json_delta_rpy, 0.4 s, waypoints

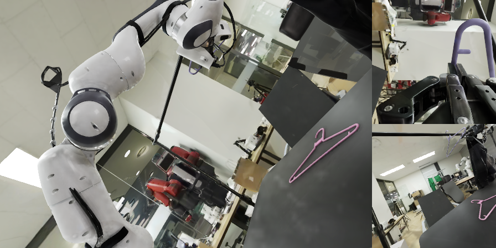R 741 -110 593, 46 89 0, -1 0 100, 6. Camera -60 -582 365, 68 71 17, 47 -24 -85

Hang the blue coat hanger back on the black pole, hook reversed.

{"arm": {"position": {"x": -13.1, "y": 6.3, "z": -19.5}, "rotation": {"roll": 0.1, "pitch": 0.8, "yaw": 0.4}, "grip": 0.00}}
